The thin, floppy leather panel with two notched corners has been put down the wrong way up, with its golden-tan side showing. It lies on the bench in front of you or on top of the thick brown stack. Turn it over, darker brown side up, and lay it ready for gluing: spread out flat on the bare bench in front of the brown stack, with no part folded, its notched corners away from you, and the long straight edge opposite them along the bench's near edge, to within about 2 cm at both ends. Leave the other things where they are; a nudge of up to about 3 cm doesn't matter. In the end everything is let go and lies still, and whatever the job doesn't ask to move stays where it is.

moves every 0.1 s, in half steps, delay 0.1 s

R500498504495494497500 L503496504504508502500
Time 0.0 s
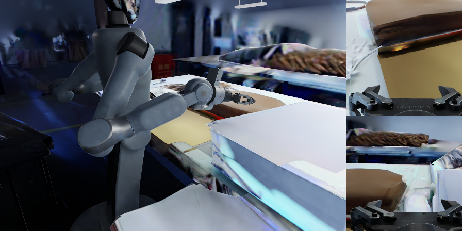C520 R574571485573527563565500424103e439580408 L471611621579559517521500402104e350574542

R499498511488488497500 L505492507510514503500
R502496519478480494493e554440426 L508484515517526506494e462468586
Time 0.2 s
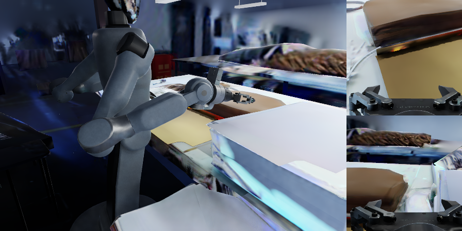C520 R573571486570529565568497427103e442578404 L472609621579559515515504401104e348573546

R501496525470472492493e573418409 L509480518522536509494e460460614
R501498530465468490488 L508478524526542510491
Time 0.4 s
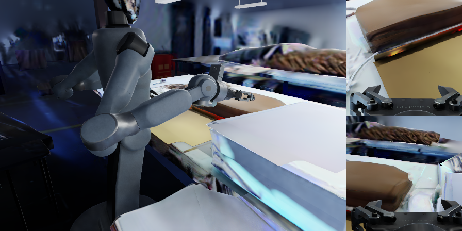C520 R573570489565534569575488435099e448571397 L474607622579560509502512401099e345570556

R501500530464466491491 L511478523524544510494
R501500534464464491487e602404441 L514476527524544510492
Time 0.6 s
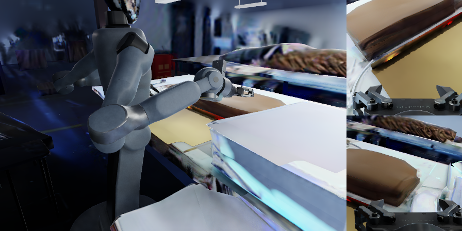C520 R573570493555542572583475451090e460560388 L475604624578563499481522404094e344565572

R503500535464466491491e608394448 L515472528524546510494
R500506542464464491485 L520468528522546511490
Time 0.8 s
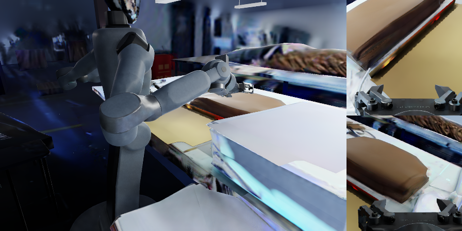C520 R573570496549548573587469461085e468553385 L477601626576565493468528409090e344563581

R500508547464464491489 L524466527520546510492
R501518556465464494481 L537460525514548507486
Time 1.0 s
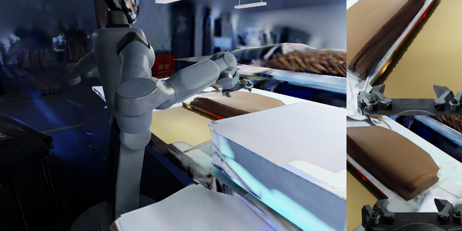C520 R573571503539558572590461481074e483540383 L480597628570569483448533421083e349557598

R498526568467462495486 L547456523510550507490
R498548581469462496479 L574452516491542505478
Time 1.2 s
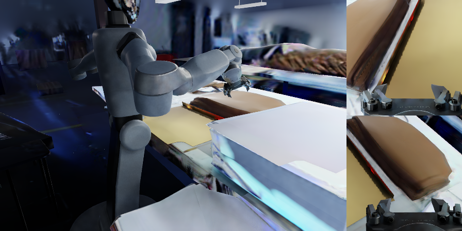C520 R572574511530565570591459499063e498525385 L486592628565570471434533432073e356550613

R503564590472464498485 L597450512473532500483e603378650
R500580587474470498480 L608486511470510499471
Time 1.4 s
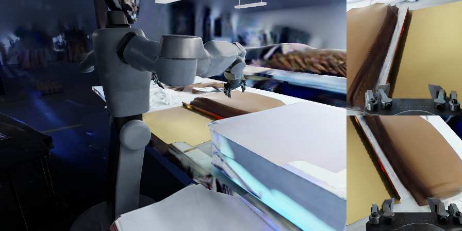C520 R572578519524569568590458511053e509512391 L494587627562567459428528437062e363540623

R503588581479476497487 L613522515472492498479
R499596580481478498483e607442623 L585572513501494503474
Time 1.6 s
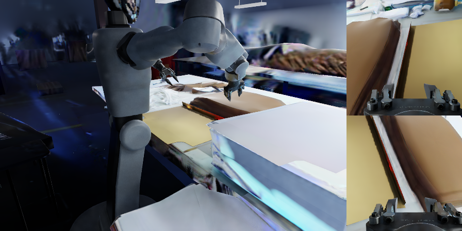C520 R572587528519574565588458522043e522499403 L507587627564560452430522432045e374525634

R500596578482480496488 L560602532533500510484
R502596579483480494490 L534606521543506512489
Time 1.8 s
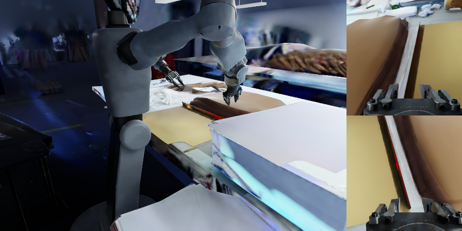C520 R572596536516578561585458531034e532495416 L515596631564567461430528435032e385511639

R503596577484480492495 L519600520548506515500
R507592572485482490500 L512592517548506517500
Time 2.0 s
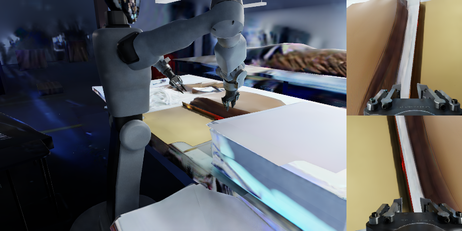C520 R571606544513581558582458539030e539494429 L517607635560576473428536442029e395504641

R507592568485484490500 L510584512549506517500
R515578547490490493500 L513576511529504510500
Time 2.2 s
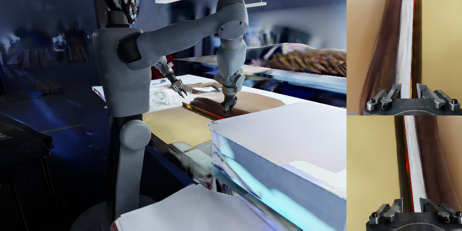C520 R572617552513584553577458548030e546497443 L519617637554583488424543451028e405499643

R523564527 L515568501507504504500
R523544511 L510556516
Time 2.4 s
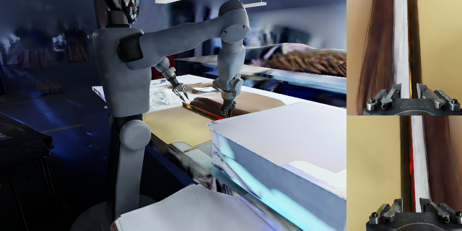C520 R574623553513584553577458548030e548500448 L521623637553584489423543453028e412500643

R515532510 L511538514
R510514507 L507518508
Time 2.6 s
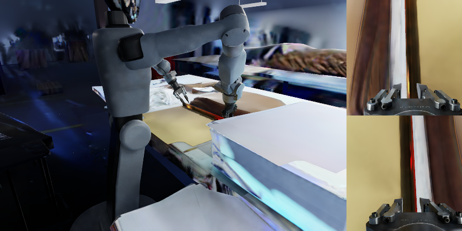C520 R575626554513584553577458548030e548502449 L522626638553584489423542453028e414500644

R505504503 L501506503
R503498504
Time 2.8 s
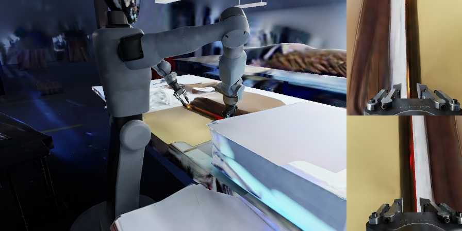C520 R575626554513584552577458548030e549502450 L522627638553584489423542453028e415501644

hold
hold
hold
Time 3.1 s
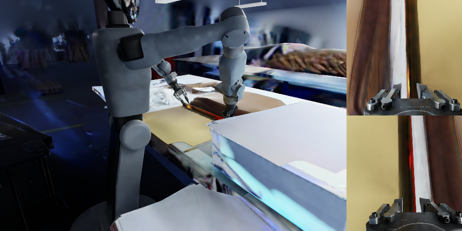C520 R576626554513584553577458548030e549502450 L522627638553584489423542453028e415501644

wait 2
L500504500
L496508498
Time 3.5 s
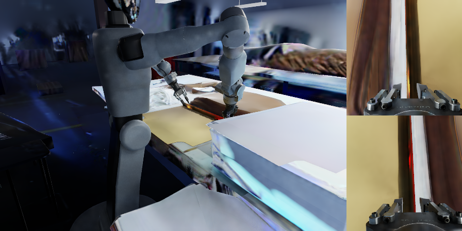C520 R576626555513584553577458548030e549502450 L522626638553584489423543453028e415501644

L495512497
L498514499
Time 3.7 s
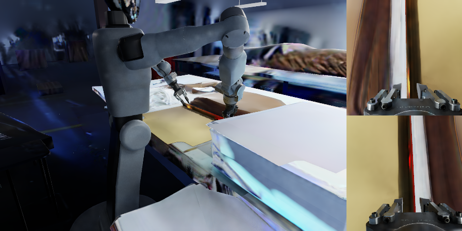C520 R576626555513584553576458548030e549502450 L522627638553584489423543452028e415501644

L500516500
L503514504
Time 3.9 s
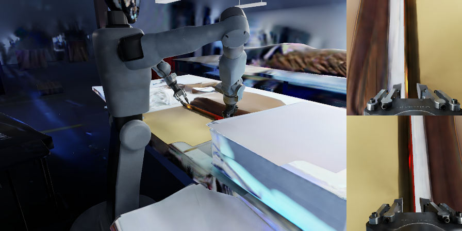C520 R576626555513584553576458548030e549502450 L522629638553584489423543453028e416502644

L503512504
L503512504
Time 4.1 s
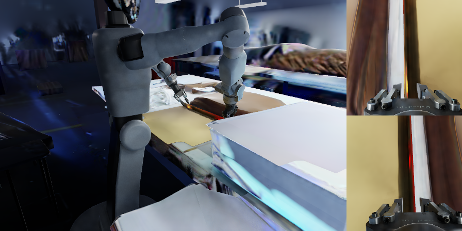C520 R576626555513584553576458548030e549502450 L522630638553584489423543453028e417502644

L505514504
L505514504
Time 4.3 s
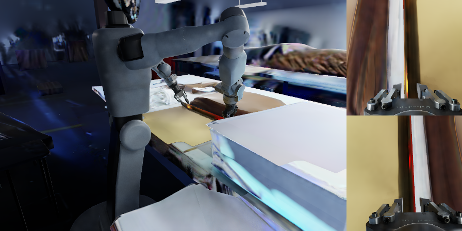C520 R576626555513584553576458548030e549502450 L523631639554584489423543453028e418502644

L500500500
L500500500500500500500
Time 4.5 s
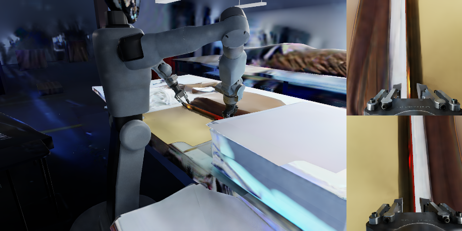C520 R576626555513584553576458548030e549502450 L524631639554584489423543453028e419502644

hold
hold
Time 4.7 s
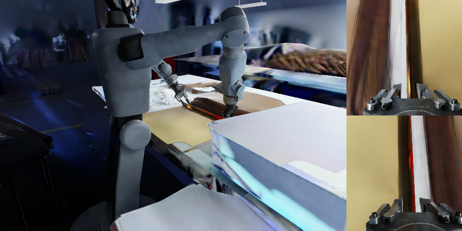C520 R576626555513584553576458548030e549502450 L524631639554583489423543453028e419502644

L501506503500500500485
L503510504500500500485
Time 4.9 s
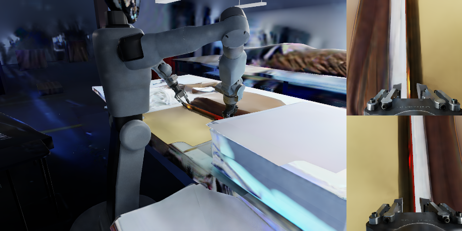C520 R576626555513584553576458548030e549502450 L524631639554583489423543453024e419503644

L501510503500500500476
L501508503500500500484
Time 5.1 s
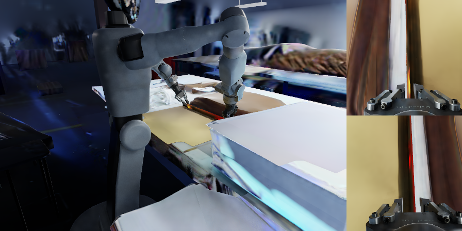C520 R576626555513584553576458548030e549502450 L524632639554583488423543453009e420503644

L499504502500500500491
L499502502502500501492
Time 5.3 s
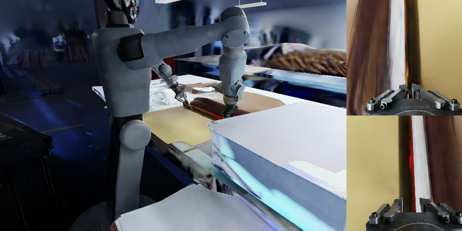C520 R576626555513584553576458548030e549502450 L524632639554583488423543453009e420503644

L499502502502500501492
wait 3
R502506501
R504512502
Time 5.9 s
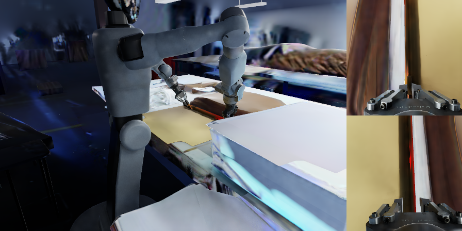C520 R576626555513584553576457548030e549503450 L524632639554583489423544453009e420503644

R502514501
R504512502
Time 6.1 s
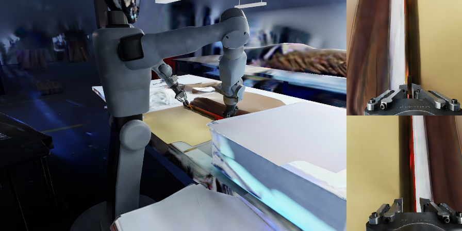C520 R576627555513584553576457548030e549503451 L524632639554583489423544453009e420503644

R505512503
R505512503
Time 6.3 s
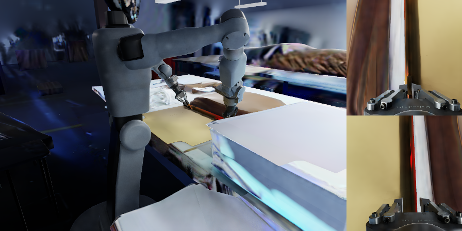C520 R577629555513584553576458548030e549504452 L524632639554583489423544453009e420503644

R504512502
R504512502
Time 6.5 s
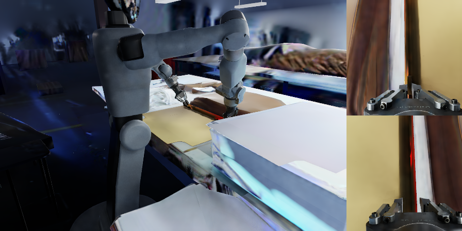C520 R577629556513584553576457548030e549505452 L524632639554583489423544453009e420503644

R500500500
R500500500
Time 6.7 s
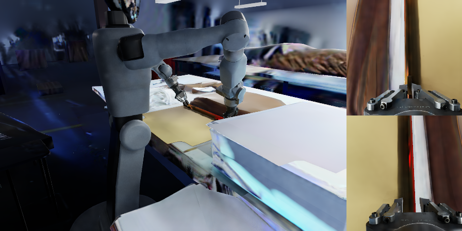C520 R577629556513584553576457548029e549505452 L524632639554583489423544453009e420503644

hold
hold
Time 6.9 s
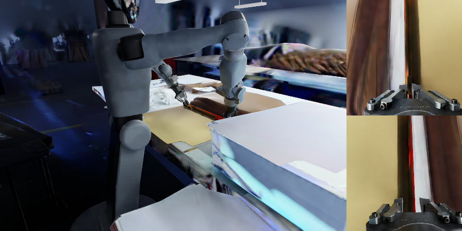C520 R577629556513584553576457548029e549505452 L524632639554583489423544453009e420503644

R501506498500500500485
R503510499500500500485
